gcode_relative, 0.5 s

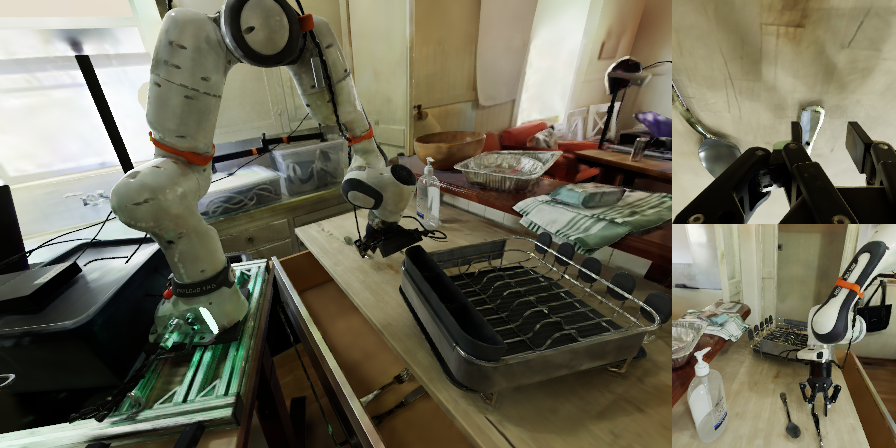R 421 222 24, -19 45 -87, -91 -41 -1, 38. Camera 286 -556 514, 5 90 -43, 99 -10 -11

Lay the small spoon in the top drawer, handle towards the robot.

G91 G1 X0.2 Y-0.2 Z-2.1 A0.1 B0.1 C-0.1 S38.3
